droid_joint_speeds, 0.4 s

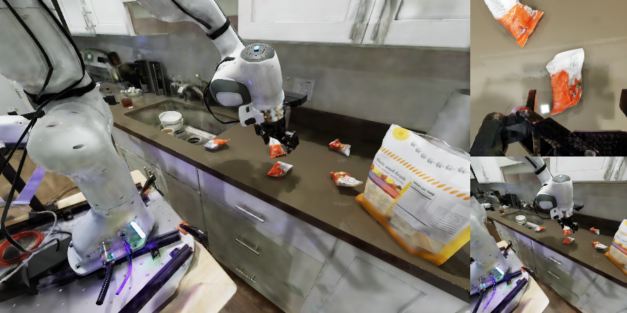R joints -19 -4 1 -149 49 166 114, 487 -178 132, 45 3 -89, 6 -100 0, 87. Camera -8 -485 481, 56 60 -57, 73 -68 0

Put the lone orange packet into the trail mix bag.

[0.01, -0.01, -0.01, 0.00, -0.01, 0.00, 0.00, 0.02]
